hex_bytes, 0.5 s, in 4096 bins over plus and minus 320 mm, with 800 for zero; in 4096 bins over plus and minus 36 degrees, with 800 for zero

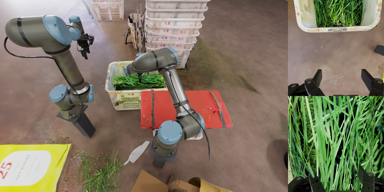R -39 1040 1028, -1 100 -1, 6 -1 -100, 73. L -492 722 1011, 0 100 0, 4 0 -100, 88. Camera 1305, 0 79 62, 100 0 0

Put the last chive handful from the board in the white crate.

80280185C8008008002BD800800800800800800006
